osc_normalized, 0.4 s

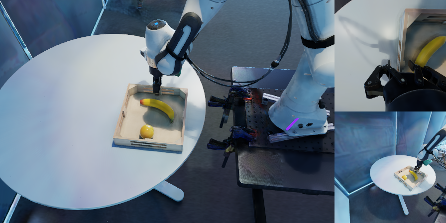R 543 -140 36, 0 1 -100, 1 100 1, 62. Camera 416 628 906, 7 -59 -80, -99 -11 0

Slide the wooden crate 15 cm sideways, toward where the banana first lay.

[0.009, -0.006, -0.007, 0.003, -0.003, -0.004, -0.40]
